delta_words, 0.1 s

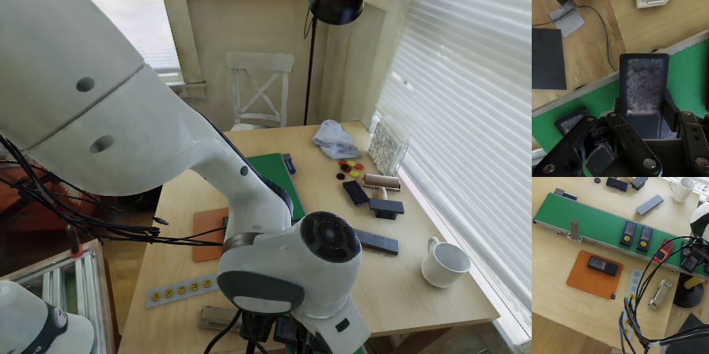R 65 591 172, -1 100 0, 21 0 98, 50. Camera 679, -1 68 74, 100 2 0

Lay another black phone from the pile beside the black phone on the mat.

R left 36 up 10 away 32 cw 8 tipright 1 close 20
